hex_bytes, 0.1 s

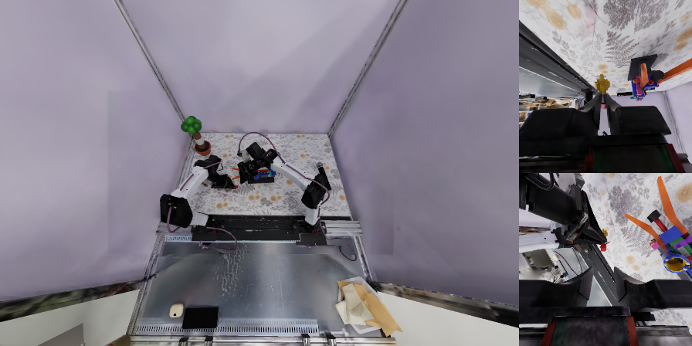R -87 761 395, -69 72 -4, 53 55 65, 45. L -165 836 384, 37 93 -4, 15 -2 99, 9. Camera 972, 0 87 50, 100 0 0

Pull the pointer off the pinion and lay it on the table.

7FA7F68248008008007B08077FD80380780B803FFF
